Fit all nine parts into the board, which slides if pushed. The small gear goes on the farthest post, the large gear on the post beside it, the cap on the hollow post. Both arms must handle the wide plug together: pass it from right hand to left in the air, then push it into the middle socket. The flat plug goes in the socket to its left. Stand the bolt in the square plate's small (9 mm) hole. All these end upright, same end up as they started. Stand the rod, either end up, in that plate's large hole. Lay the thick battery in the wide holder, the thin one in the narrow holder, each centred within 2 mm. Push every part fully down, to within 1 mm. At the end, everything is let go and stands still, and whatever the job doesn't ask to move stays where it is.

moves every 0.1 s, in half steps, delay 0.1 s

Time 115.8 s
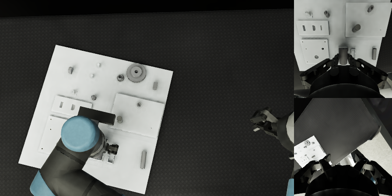C576 R567700275498600499576501436085 L463766279500600500597500476030

L500506500
L500506500
L500506500
L500506500
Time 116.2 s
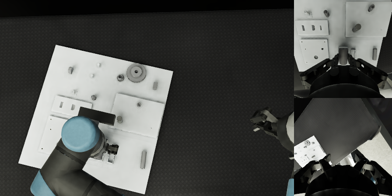C576 R567700275498600499576501436085 L463767279500600500597500476030

L500506500
L500506500
hold
hold
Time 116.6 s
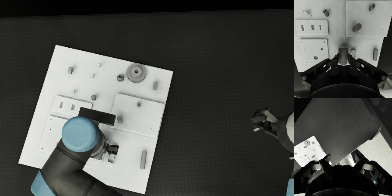C576 R567700275498600499576501436085 L463768279500600500597500476030

hold
hold
hold
L500500500500498500514
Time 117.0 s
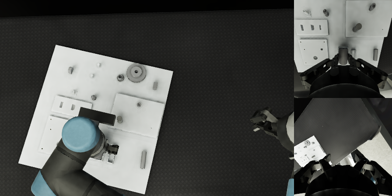C576 R567700275498600499576501436085 L463768279500600500597500476030

L500498500500500500508
L500498500500500500508
L500498500500500500508
L500498500500500500505
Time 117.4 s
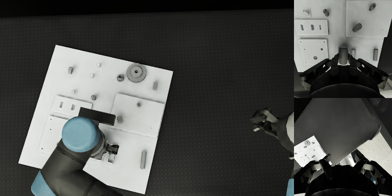C576 R567700275498600499576501436085 L463768279500600500597500476036

hold
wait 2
L500484502
L500470502
L500456502
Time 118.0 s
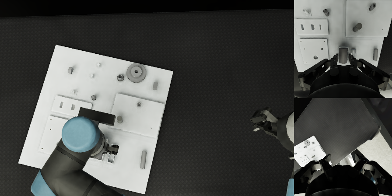C576 R567700275498600499576501436085 L463767279500600500597500476038

L500446502
L518456497500498500488
L533468493500496500488
L582482481500492500488
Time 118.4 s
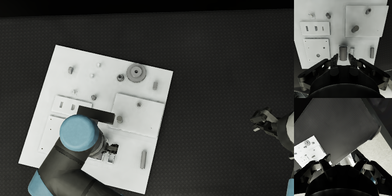C576 R567700275498600499576501436085 L463763279500600500597500476038

L625490470500488500490
L662500460500484500500
L683508452502482500500
L663524457502484500500
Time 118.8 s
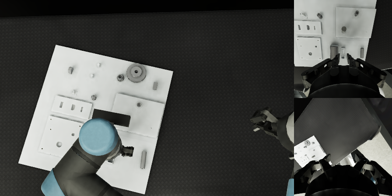C576 R567700275498600499576501436085 L476761276500600500598500480026

L636540464502486500500
L591540475500490500500
L556538485
L529528491
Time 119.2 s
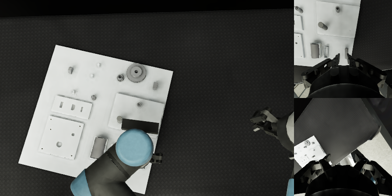C576 R567700275498600499576501436085 L493764271500600500599500486026

L514518496
L506512497
L504508499
L502506500
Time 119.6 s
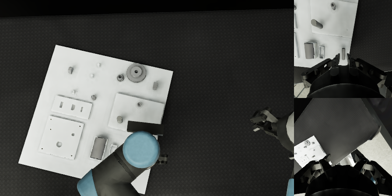C576 R567700275498600499576501436085 L496766271500600500599500488026

L502504498
hold
hold
hold
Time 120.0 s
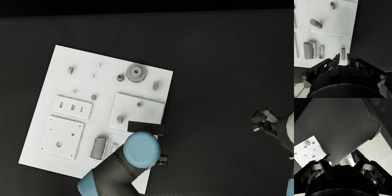C576 R567700275498600499576501436085 L496767270500600500599500488026

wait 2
L498502500
L498504502
L498506502
L500506502
L500508502
L500506502
L498506500
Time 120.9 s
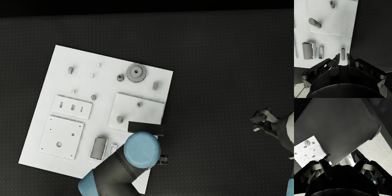C576 R567700275498600499576501436085 L496768270500600500599500488026

L498506500
L498506500
L498508500
L500506502
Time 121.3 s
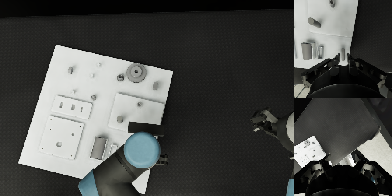C576 R567700275498600499576501436085 L496768270500600500599500488026

L500508502
L500508502
L498508500
L498508500
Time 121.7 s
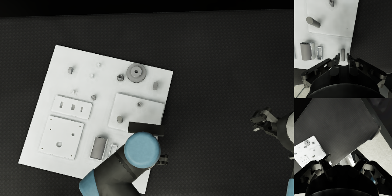C576 R567700275498600499576501436085 L496769270500600500599500488026

L498506500
L498506500
L500506502
L500506502
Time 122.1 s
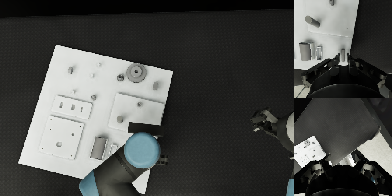C576 R567700275498600499576501436085 L496770270500600500599500488026

L500504502
hold
hold
hold
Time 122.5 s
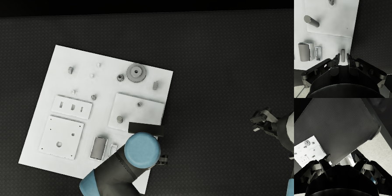C576 R567700275498600499576501436085 L496771270500600500599500488026

hold
L498500500500502500474
L498500500500502500474
L498500500500502500474
hold
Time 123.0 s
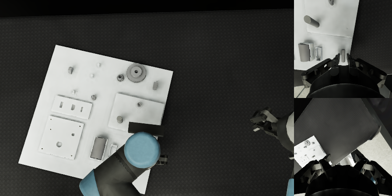C576 R567700275498600499576501436085 L496771271500600500599500487020

L500500500500500500487
L500500500500500500487
L500500500500500500487
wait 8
L500476500
L500452500
L482428503
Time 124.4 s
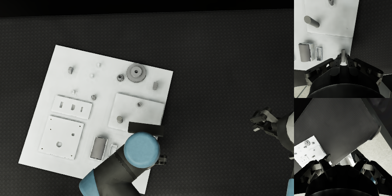C576 R567700275498600499576501436085 L496770270500600500599500487014

L465412508500504500490
L412428520500512500490
L363448530500520500490
L361474531502522498490
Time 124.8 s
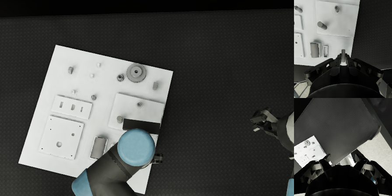C576 R567700275498600499576501436085 L491762271499600499599501485014

L371492527502520498490
L409516517500514500490
L443534511500508500490
L470536505
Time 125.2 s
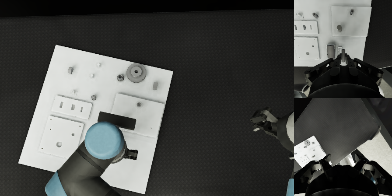C576 R567700275498600499576501436085 L476761275500600500597500477014

L486536502
L494524501
L498516500
L498508500
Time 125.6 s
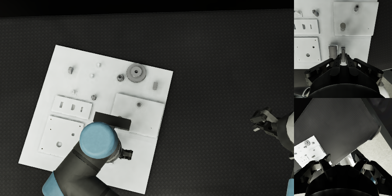C576 R567700275498600499576501436085 L473765275500600499597500476014

L498504502
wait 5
L502502500
hold
L502504500
L502506500
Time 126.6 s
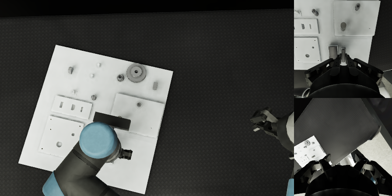C576 R567700275498600499576501436085 L473766275500600499597500476014

L500508498
L500508498
L500508498
L500508498
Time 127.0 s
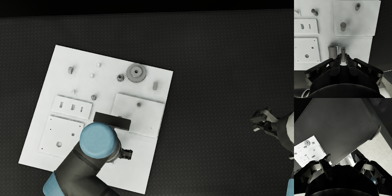C576 R567700275498600499576501436085 L473766275500600500597500476014

L500508498
L500506498
L500506498
L500504498
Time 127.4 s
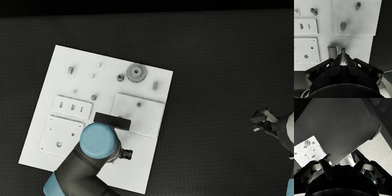C576 R567700275498600499576501436085 L473767275500600500597500476014

L500504498
L500504498
L500504498
L500504500
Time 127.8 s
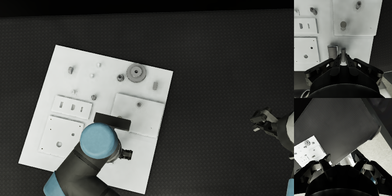C576 R567700275498600499576501436085 L473768275500600500597500476014

L500506500
L500506500
L500506500
L500506500
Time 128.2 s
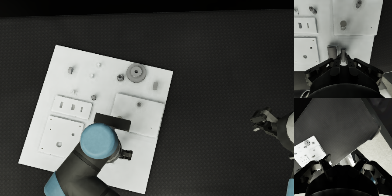C576 R567700275498600499576501436085 L473768275500600500597500476014

hold
hold
hold
hold
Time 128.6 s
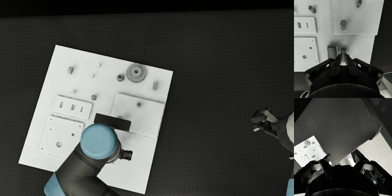C576 R567700275498600499576501436085 L473769275500600500597500476014

hold
L502498502500500500514
L500498502500500500508
L500498500500500500508
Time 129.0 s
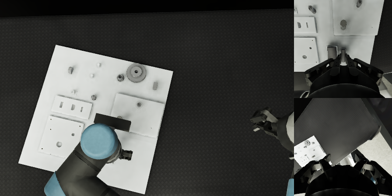C576 R567700275498600499576501436085 L473769275500600500597500476014

L500498502500500500508
hold
hold
hold
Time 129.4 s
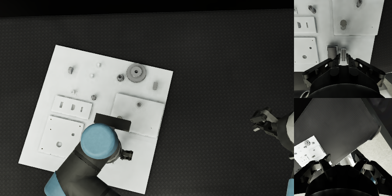C576 R567700275498600499576501436085 L473769275499600499597500476022

hold
L500474500
L500448500
L500426500
L500410498
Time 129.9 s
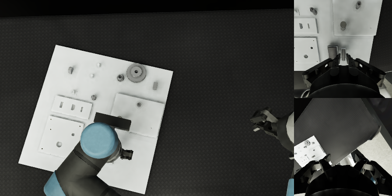C576 R567700275498600499576501436085 L473766275499600499597500476022

L505426517500500500507
L510448537500500500507
L524470595502500500507
L536488648502500500507
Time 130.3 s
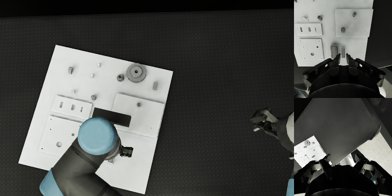C576 R567700275498600499576501436085 L474758277500600499597500476024

L537502652
L533512641
L522514598
L512514561
